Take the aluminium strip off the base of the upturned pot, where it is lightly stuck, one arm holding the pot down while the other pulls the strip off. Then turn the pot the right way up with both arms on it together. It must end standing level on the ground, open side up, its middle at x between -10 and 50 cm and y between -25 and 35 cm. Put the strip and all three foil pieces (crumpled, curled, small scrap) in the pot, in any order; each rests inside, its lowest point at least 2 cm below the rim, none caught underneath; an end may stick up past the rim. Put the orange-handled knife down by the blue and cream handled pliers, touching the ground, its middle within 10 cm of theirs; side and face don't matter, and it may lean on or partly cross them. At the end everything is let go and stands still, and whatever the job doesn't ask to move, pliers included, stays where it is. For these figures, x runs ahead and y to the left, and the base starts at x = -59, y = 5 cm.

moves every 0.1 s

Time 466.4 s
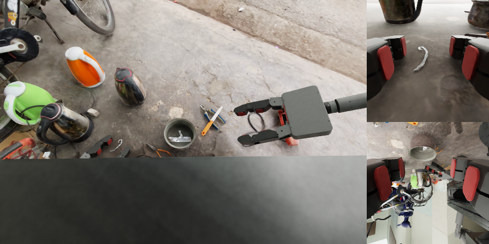C566 R556667319415553500499499400106e664571262 L409723316551532580583504445106e376624219 E500565

L500502501
L500502500
L500501500e502501506
L500502500
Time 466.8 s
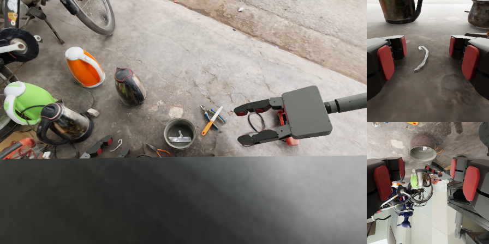C566 R556667319415553500499499400106e664571262 L409723316551532580583505445106e375624222 E500565

L501502500
L500500500
hold
hold
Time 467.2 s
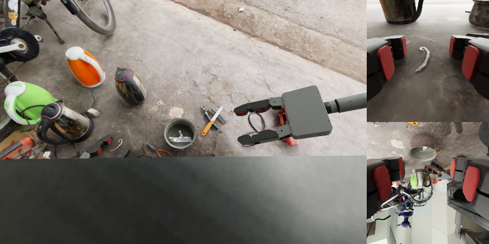C566 R556667319415553500499499400106e664571262 L409723317551532580583505445106e375624223 E500565

hold
L499500499
L499500498
L499501498e494499507
L498501498e492499510
L498501497e491498510
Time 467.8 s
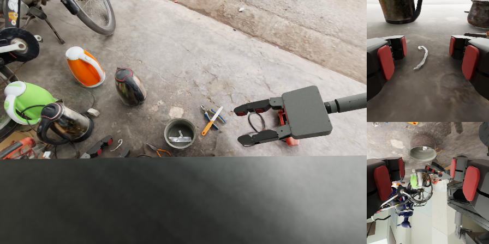C566 R556667319415553500499499400106e664571262 L409723316551532580583505445106e374624225 E500565

L499502498e490498509
Le492498505
Le493499501
hold
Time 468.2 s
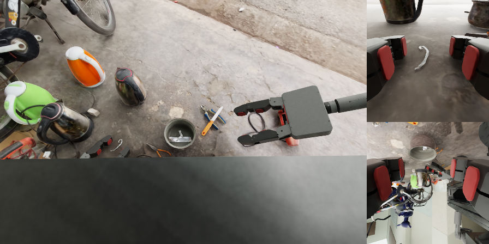C566 R556667319415553500499499400106e664571262 L409723316551531580583505445106e373624227 E500565

hold
hold
hold
L500499500
L499498500
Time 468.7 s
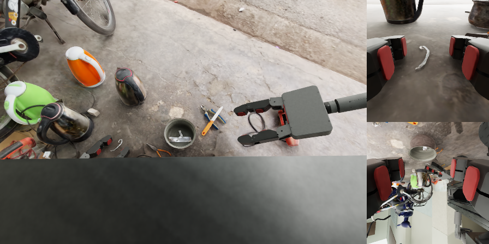C566 R556667319415553500499499400106e664571262 L408723316551531580583505445106e373624227 E500565

L499499499500500500484
L500500499500500500484
L500501500500500500484
L500502500500500500495
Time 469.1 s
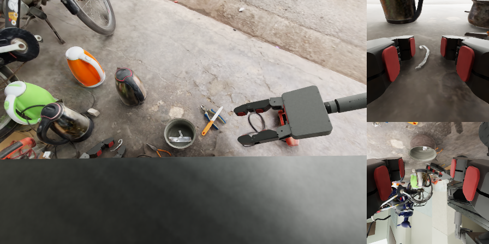C566 R556667319415553500499499400106e664571262 L408723316551532580583505445066e373624226 E500565

L500502501500500500487
L500503501500500500486
L499504501500500500496
L500504500500500500490
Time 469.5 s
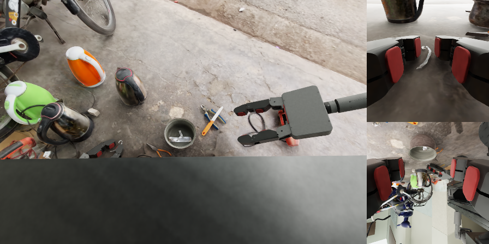C566 R556667319415553500499499400106e664571262 L408724316551532580583505445043e372624228 E500565

L501505500500500500485
L501503501501500499492
L500500500500500500518
L500500500500500500500 B500500500
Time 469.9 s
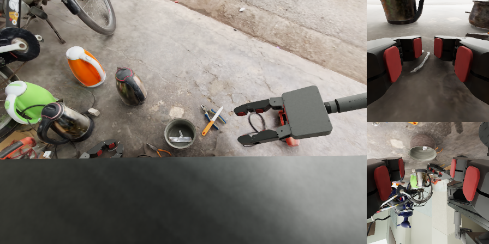C566 R556667319415553500499499400106e664571262 L408723317551531580583505445018e372624228 E500565

L501500496
L499497497500500500514
L499496498500500500540
L500495500500500500540
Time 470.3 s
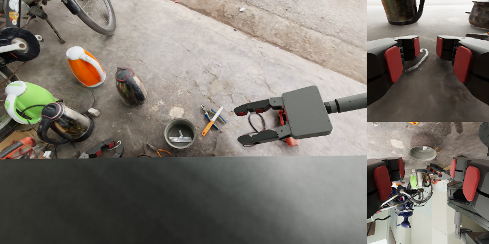C566 R556667319415553500499499400106e664571262 L407722316551531580583506445057e373624225 E500565

L501495499500500500540
L502497498499500500540e516501480
L501499498499500500527
L500500499500500500509
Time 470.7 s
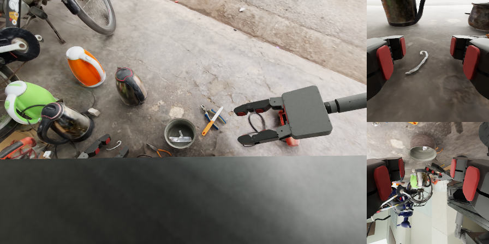C566 R556667319415553500499499400106e664571262 L408721316551531580583505445106e379624219 E500565

hold
hold
hold
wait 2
L500496500
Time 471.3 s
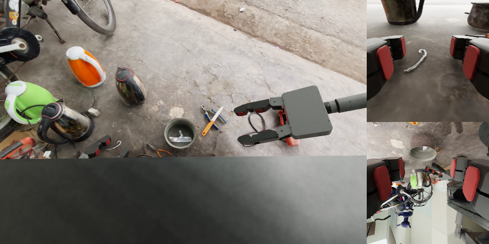C566 R556667319415553500499499400106e664571262 L408721315551532580583505445106e379624218 E500565

L501491500
L501493500
L501498498
L500499500500500500460
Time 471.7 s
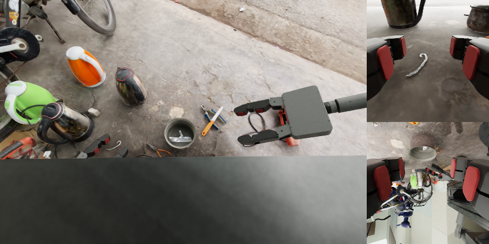C566 R556667319415553500499499400106e664571262 L408718316551531580583506445078e382624214 E500565

L500500499500500500460
L500500499500500500460
L500500500500500500460
L500500500500500500483
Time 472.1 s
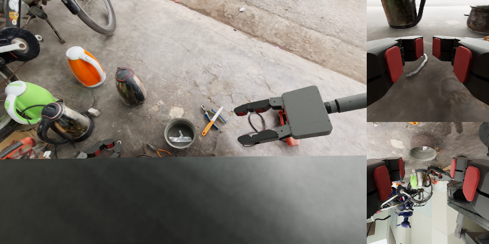C566 R556667319415553500499499400106e664571262 L408718316551531580583506445012e382624214 E500565

L500500500500500500485
hold
hold
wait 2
L500500500500500500540
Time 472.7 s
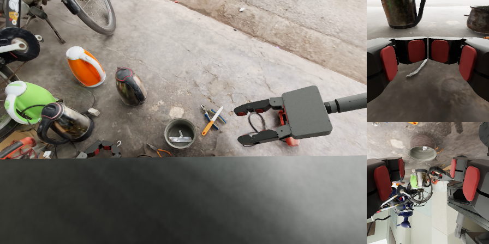C566 R556667319415553500499499400106e664571262 L408718316551531580583506445002e382624214 E500565

L500499500500500500540
L500498500500500500540
L500498500500500500540
L500499500500500500540
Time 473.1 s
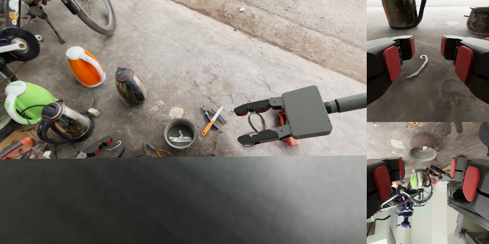C566 R556667319415553500499499400106e664571262 L408717316551531580583506445073e383624213 E500565

L500500500500500500535
L500501500500500500539
L500500500500500500514
hold
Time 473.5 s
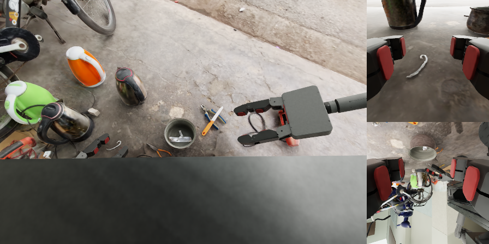C566 R556667319415553500499499400106e664571262 L408717316551531580583506445106e383624213 E500565

hold
hold
hold
L496501504500501501500
L493502508500502502500
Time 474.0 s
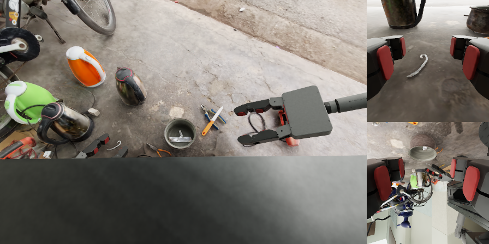C566 R556667319415553500499499400106e664571262 L407718316551532580583506444106e382624213 E500565

L492502509499502502500
L492501508499501502500
L493501506500501502500
L494502506500502502500
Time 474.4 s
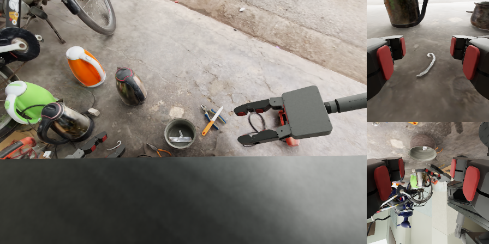C566 R556667319415553500499499400106e664571262 L403718319552534578582508443106e380624214 E500565

L495501506
L495501505
L496502504500501501500
L497504503
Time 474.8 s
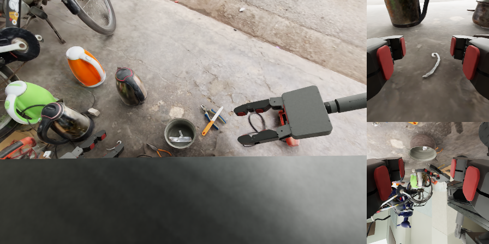C566 R556667319415553500499499400106e664571262 L402719321552535578581508442106e378624217 E500565

L498504503
L498503503
L498502503
L498502503500501501500
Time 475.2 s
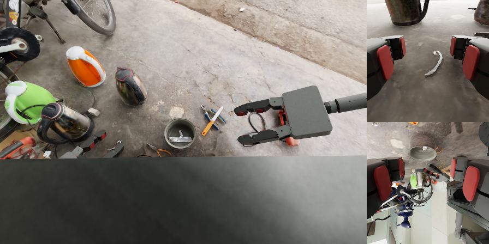C566 R556667319415553500499499400106e664571262 L401720322553535577580509441106e376624220 E500565

L498503502
L498503502
L498503502
L498502502
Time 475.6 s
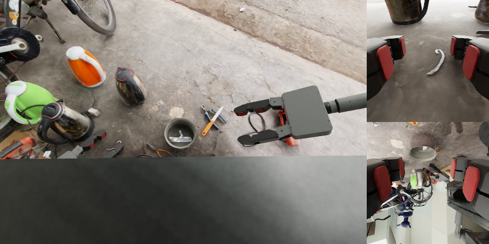C566 R556667319415553500499499400106e664571262 L400722322553536577580509441106e374624222 E500565

L498502502500501501500
L498502503
L498503503
L498503502
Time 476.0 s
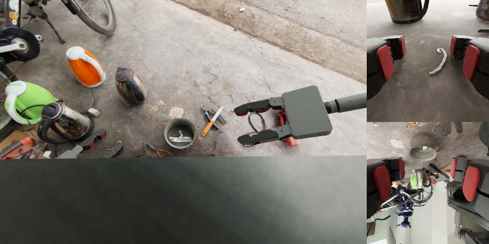C566 R556667319415553500499499400106e664571262 L399722323553536576579509440106e372623225 E500565

L498502502e500500502
Le502501499
Le505501495
Le506502494
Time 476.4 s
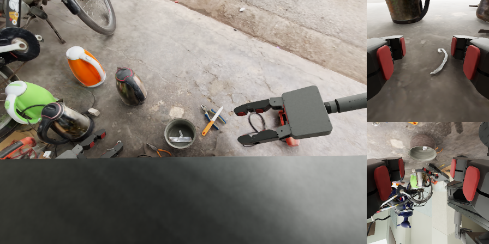C566 R556667319415553500499499400106e664571262 L399722324554536576579509440106e371623227 E500565

Le506502494
L497500503e502501498
L494500505e498500502
L493500506500496501500e512503488
L493500506500493501500e527506475
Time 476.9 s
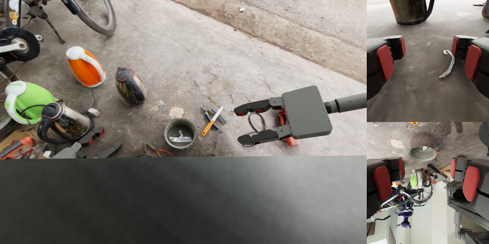C566 R556667319415553500499499400106e664571262 L396721327551536579581512443106e372623226 E500565

L495501503500491500500
L496502502500491500500
L497501502500495500500
L497500502499495500500
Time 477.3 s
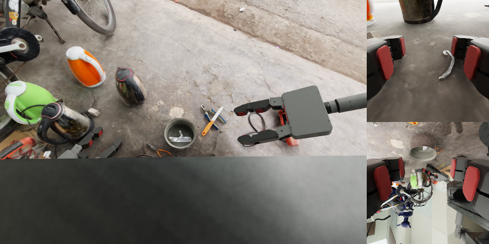C566 R556667319415553500499499400106e664571262 L395722328542536583587511451106e381625219 E500565

L496500503500494500500e518501489
L497501501500494500500
L497501502500495500500
L496501502500495500500
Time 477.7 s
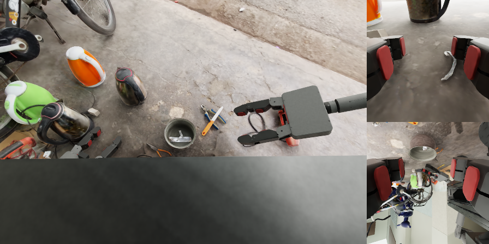C566 R556667319415553500499499400106e664571262 L394722329536536586590511458106e387625216 E500565

L497500502500495500500
L497500501500496500500
L497501501500496500500
L497501501500496500500
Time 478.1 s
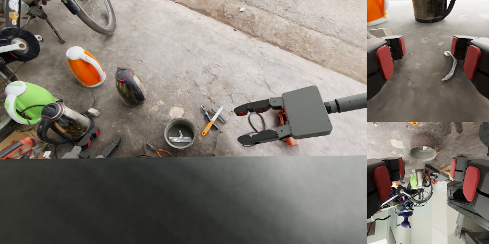C566 R556667319415553500499499400106e664571262 L392722330530536588593511464106e392625214 E500565

L497500501500496500500
L497500501499495499500
L498501501499496499500
L498501501500497500500
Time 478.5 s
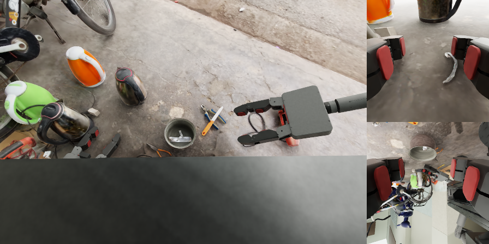C566 R556667319415553500499499400106e664571262 L391722331525536590595510469106e397625213 E500565

L497501501500497500500
L496500501500496500500
L496500501500495500500
L498501501500497500500
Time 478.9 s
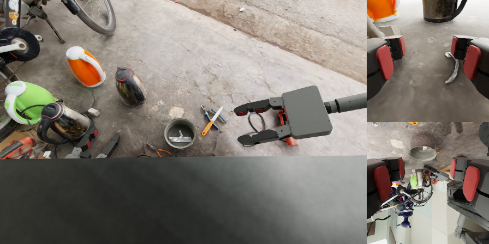C566 R556667319415553500499499400106e664571262 L390722331520536591596510474106e400624213 E500565

hold
hold
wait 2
L505499497
L511497495500502499500
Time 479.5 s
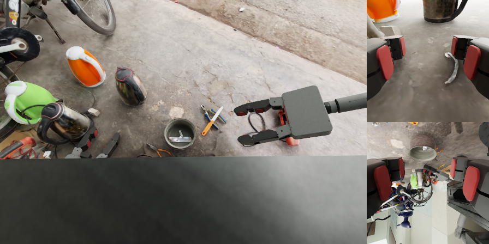C566 R556667319415553500499499400106e664571262 L391722331520536591596510475106e401624212 E500565

L510498495
L508499494500504499500
L508500493500506499500
L507500494500506499500
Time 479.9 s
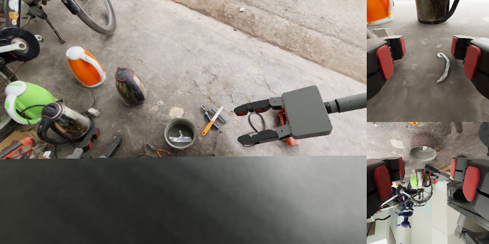C566 R556667319415553500499499400106e664571262 L394721328526536590594510469106e398624211 E500565

L506500494500505499500
L507500494500505498500
L506500495500504498500
L504499497500503499500
